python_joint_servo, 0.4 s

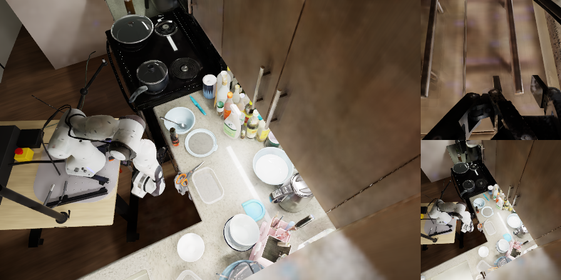R joints -13 62 -9 -129 100 81 -96, 405 98 -94, 47 88 -4, 6 1 100, 42. Camera 629 -678 1432, 3 47 -88, 100 -7 0
arm.servo_j([-0.228, 1.090, -0.154, -2.254, 1.742, 1.421, -1.674])
arm.gripper.move(0.042)

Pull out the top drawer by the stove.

arm.servo_j([-0.192, 1.050, -0.114, -2.267, 1.806, 1.466, -1.658])
